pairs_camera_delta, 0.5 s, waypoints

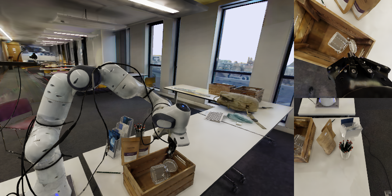R 138 336 836, -9 87 49, 51 -38 77, 1. Camera 720, 2 -96 -27

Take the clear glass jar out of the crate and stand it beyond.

position x=+10 y=+13 z=+20 rotation rx=-12.9 ry=+31.1 rz=+9.1 grip=-1
